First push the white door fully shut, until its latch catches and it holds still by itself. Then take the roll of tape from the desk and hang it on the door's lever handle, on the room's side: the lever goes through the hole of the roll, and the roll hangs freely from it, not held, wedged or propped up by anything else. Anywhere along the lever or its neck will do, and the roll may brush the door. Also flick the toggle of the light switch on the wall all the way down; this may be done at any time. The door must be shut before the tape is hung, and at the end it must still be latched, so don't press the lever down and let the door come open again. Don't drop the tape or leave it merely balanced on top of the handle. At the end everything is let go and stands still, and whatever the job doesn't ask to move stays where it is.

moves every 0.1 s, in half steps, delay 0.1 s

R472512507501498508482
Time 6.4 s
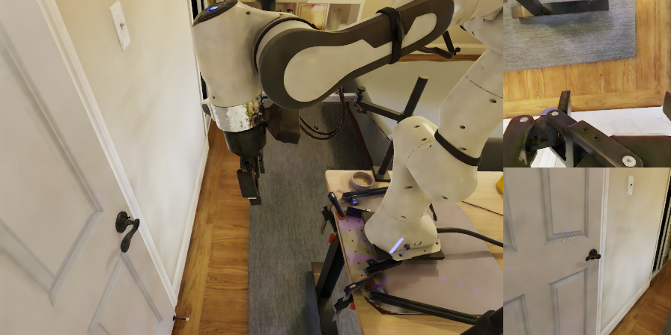C544 R505618354518598494489496401088e608538380

R445524514501496516482
R422536522503494522486
R435534524504494518500
R429536529506494519482
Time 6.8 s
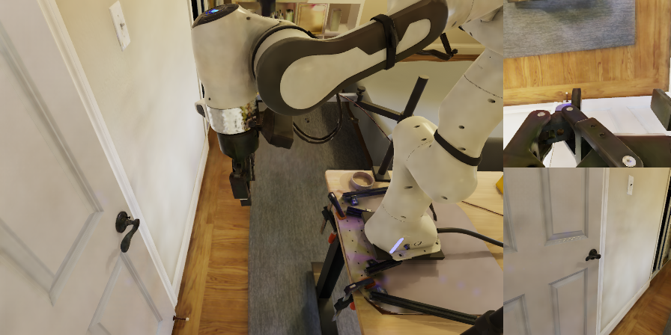C544 R498620354510599494491495401070e607538380

R422536532505494521482
R412538535507492525485
R430530531506494519495
R430532531506492519482
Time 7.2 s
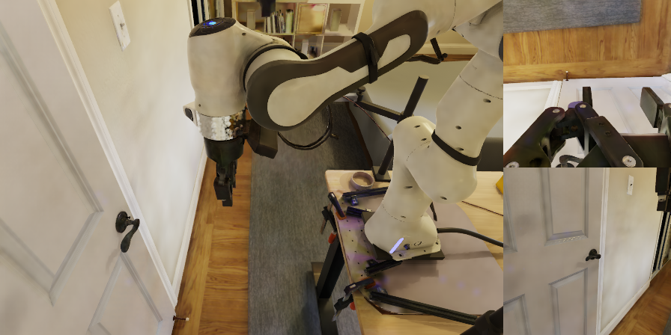C544 R487626357500600495493495400051e603538380

R423534530505492521482
R413536533505492526486
R430532531506494519500
R430534531506494519486
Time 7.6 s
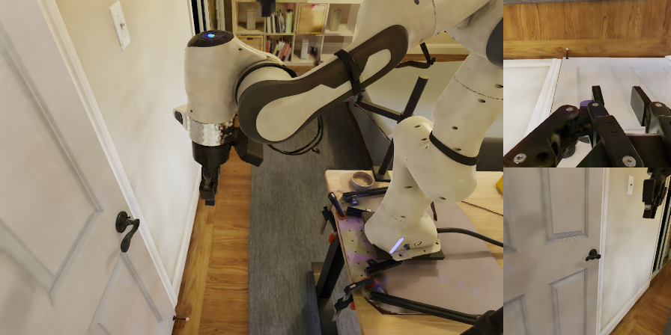C544 R476631360489599496496496400033e599538380

R425536531506494522486
R413538533507492525489
R430534531506494519500
R429536529506494519490
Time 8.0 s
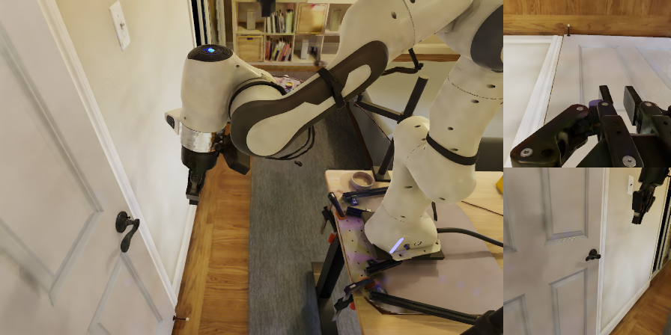C544 R465636363478597497498497400019e593539380

R423536530505494521490
R413540530504494525493
R430534528506494519500
R429538529506496519493
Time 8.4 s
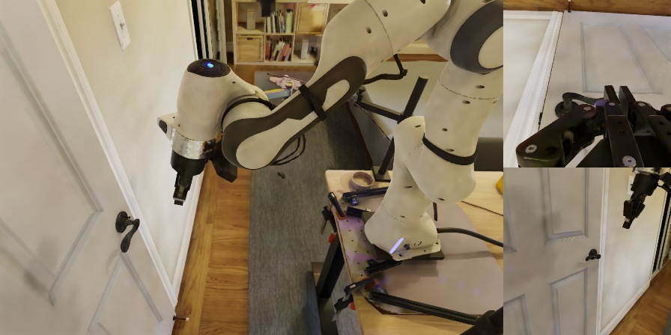C544 R455641365467595498500497400009e586541381

R423540527505496521493
R411542529504496525500
R427536525503496520500
R423538527505496521500
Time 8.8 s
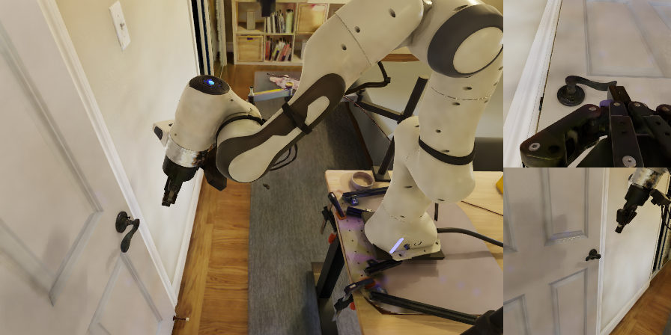C544 R445647368457590498500498400002e579543381

R415538527505496521500
R404540529505496524498
R419534525504496518498
R417538525503496520498
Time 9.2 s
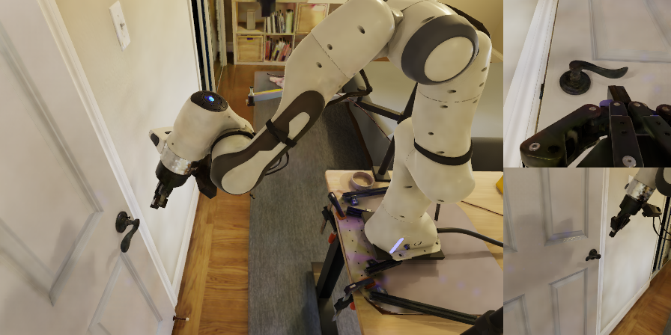C544 R436652371448586498501498400002e571547382

R411540526503498522498
R405542527504498525498
R418538524503498520498
R423536517504498518498
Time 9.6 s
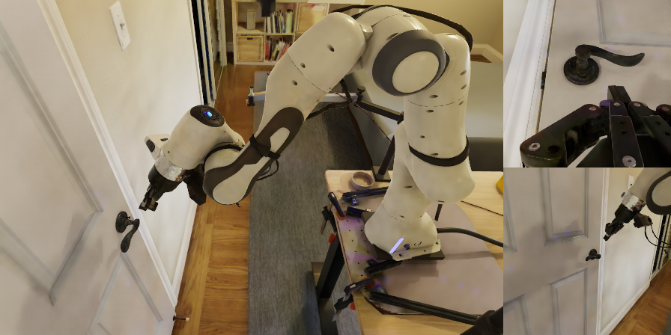C544 R426658374440580498501499400002e561553382

R428528514503496517498
R433520513504496515498
R442518512502498514498
R449514512503498512498
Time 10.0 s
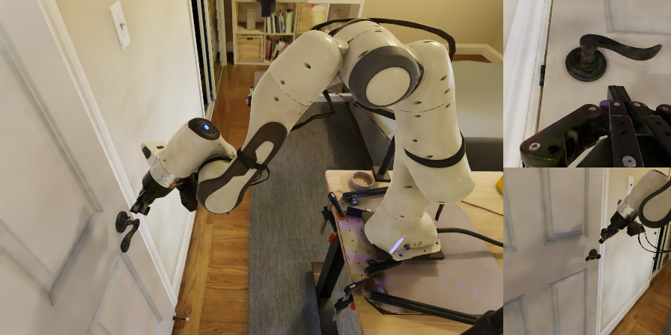C544 R418663376435576498501498400002e554559383

R456510512504498511498
R460508513503498510498
R463506510504496508498
R464506508504496508498
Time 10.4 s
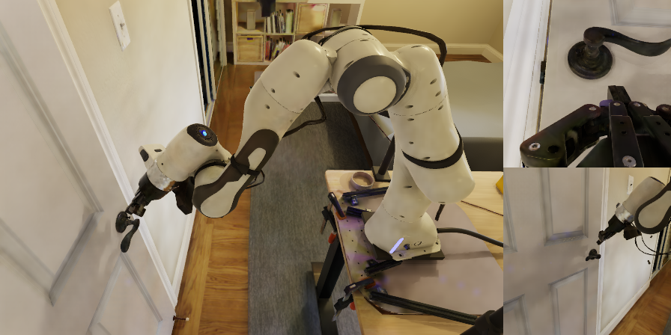C544 R414666377432573498501498400002e550562383

R466508509504496508498
R470506510504496508498
R476504509504498505498
R480500510504498505498
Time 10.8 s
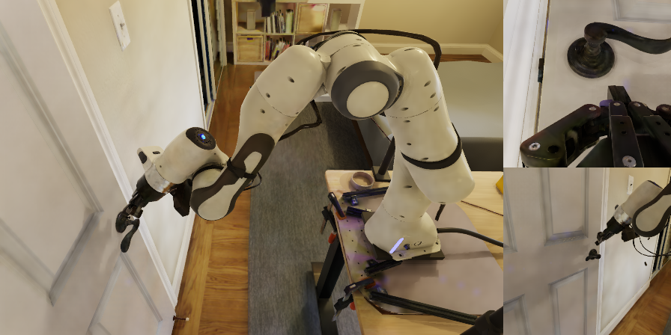C544 R411667377430572498501498400002e548565383

R482496507504498505498
R485496507505496504498
R485496507
R486498505
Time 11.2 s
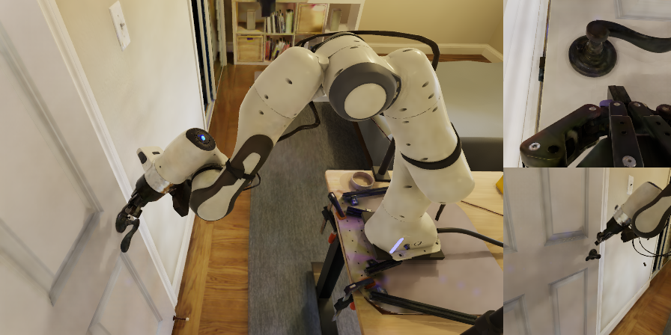C544 R410667378429571498502499400002e547565383

R491500506
R495502504
hold
hold
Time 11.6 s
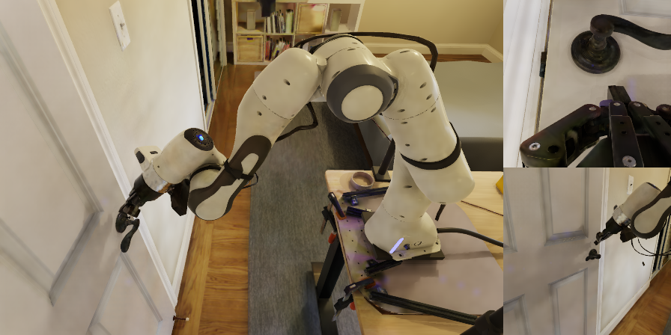C544 R409667378429570498503500400002e547566383

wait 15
R497500500
R492502501
R488504503
R482506504
R478508503
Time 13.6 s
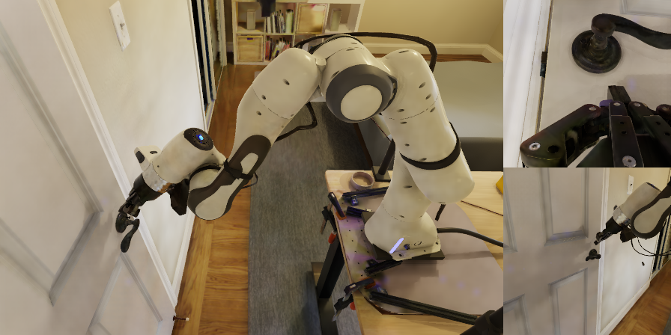C544 R409667379429570498503500400002e546566384

R475512504
R473514503
R470516503
R470516503
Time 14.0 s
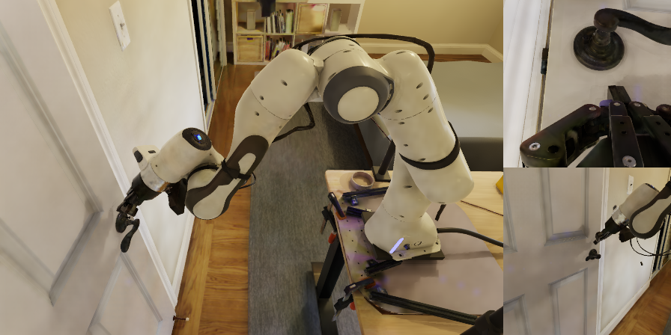C544 R407667379428570498503500400002e545568384

R470514503
R470514503
R473514503
R473512500
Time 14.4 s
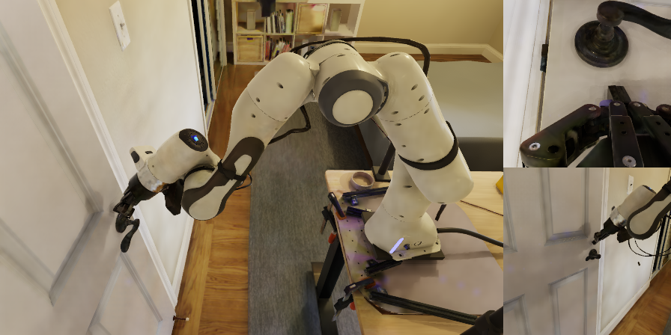C544 R404667380428569498503500400002e544570385

R473512500
R476512499
R473512500
R472512501
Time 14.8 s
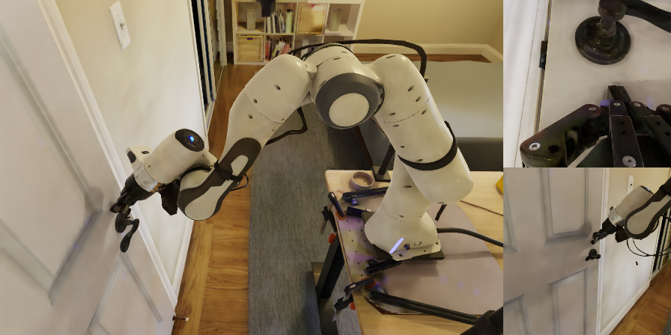C544 R402668380428569498503500400002e543571385

R473512500
R473512500
R473512500
R476512499
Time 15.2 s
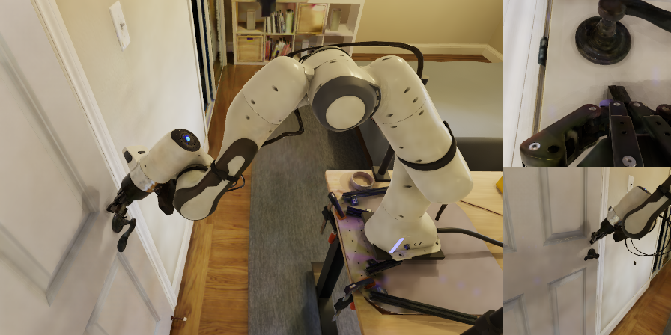C544 R399668380428569498503500400002e542573385

R473512500
R471512499
R473512500
R471510499
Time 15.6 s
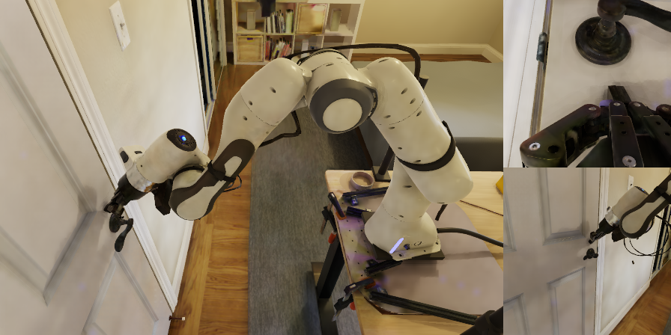C544 R397668380428569498503500400002e541574385

R471510499
R474512498
R474512498
R468510499
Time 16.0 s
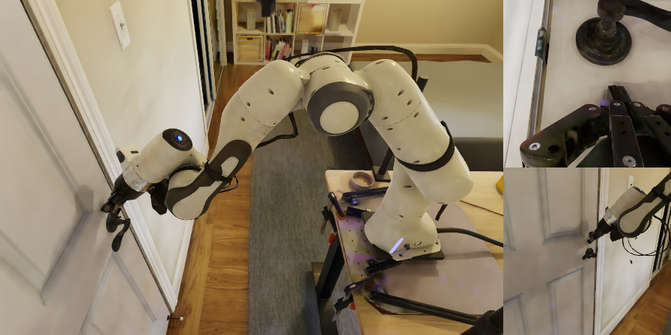C544 R395668380428569498503500400002e540576385

R468508499
R500500500
hold
hold
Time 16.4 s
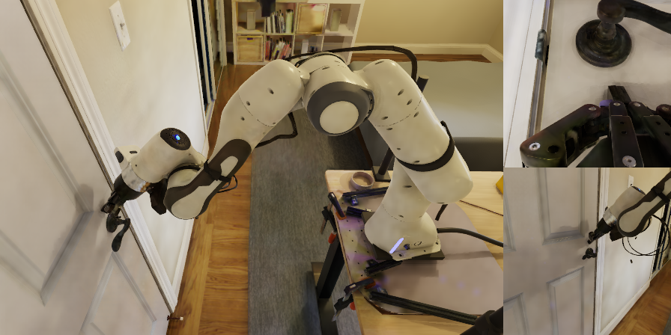C544 R395668380429570498503500400002e540575386

hold
R534470518
R569440534
R594412557500502503498
R613394573502504501498
R606386588504508505498
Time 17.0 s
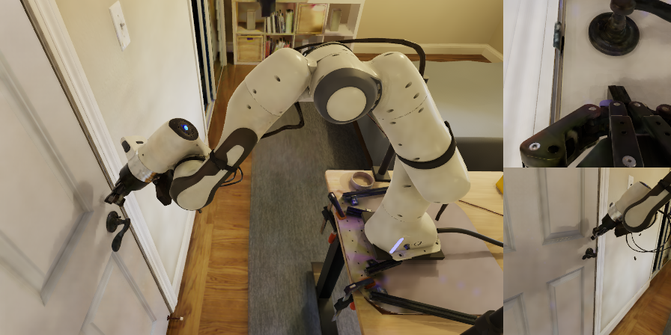C544 R400661386427568498502500400002e545569389

R593388596504510508498
R570392604505512514498
R551400610505514516498
R536404613506516519498
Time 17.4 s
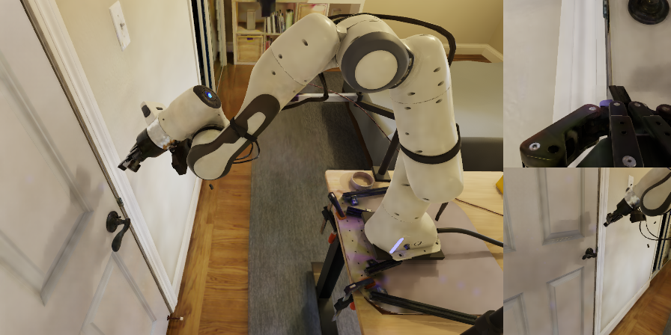C544 R409642402422563504496502400002e557557394

R526404613505516521498
R520404614505516521498
R518402617505518521498
R516400616505518521498
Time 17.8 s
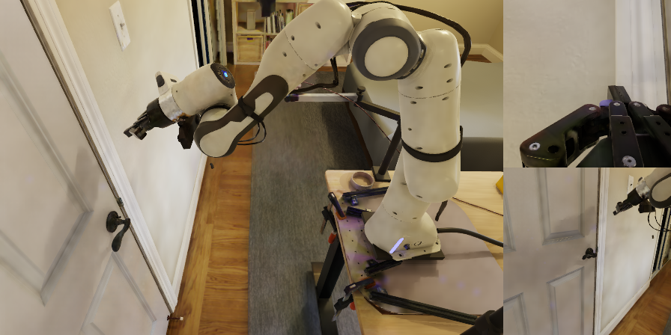C544 R411627420416553513487504401002e563553397

R512398616505518524498
R508396618505518524498
R503396621505518524498
R500396624503518522498
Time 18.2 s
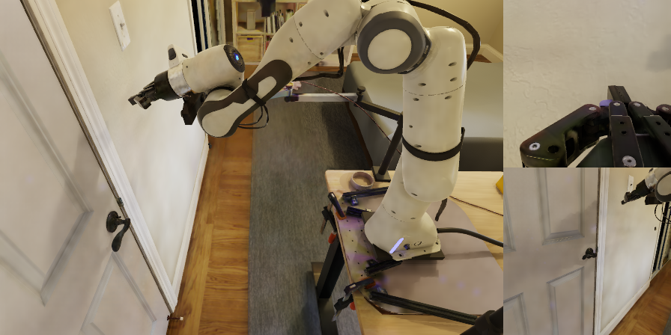C544 R413611438412542522478505403002e566551400

R497394625502520524498
R497392625502520524498
R494394622501520526498
R491394623500518527498
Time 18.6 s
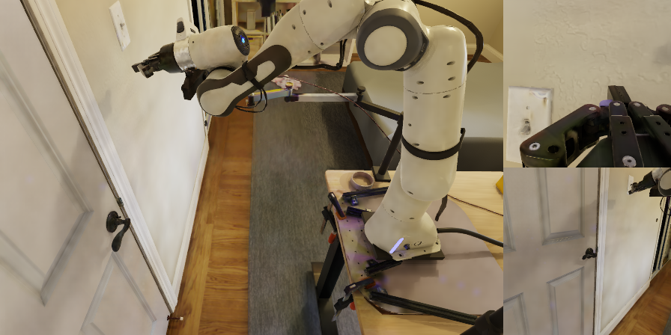C544 R415595457410531531469506405002e568551403

R489396626501518528498
R485398631501518528498
R483400631501520528498
R478432593499514522498
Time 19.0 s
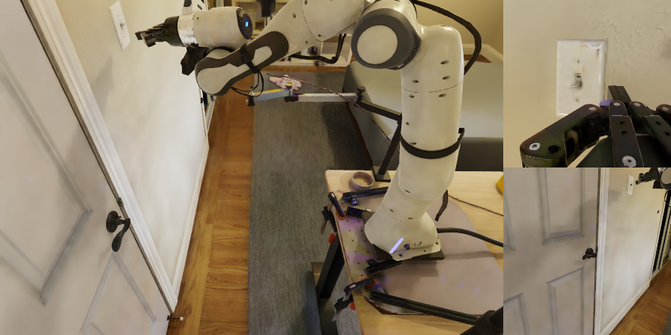C544 R416578475410519540460504408002e567553407

R477462555497508515498
R475486521496504509498
R478498509494502508498
R482498504495502506498
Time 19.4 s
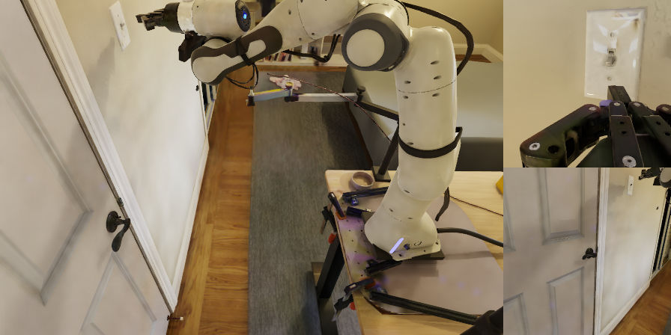C544 R416572484411513544456503410002e565555409

R485498504495502506498
R486500502496502505498
R490500503
R496500502
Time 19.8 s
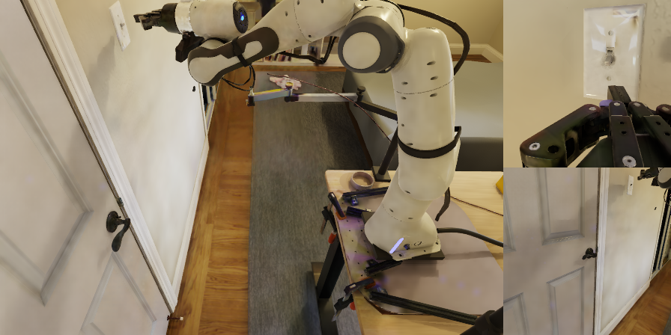C544 R414572484411512544456501410002e563557410

hold
R503498502
R503500502
R504500501
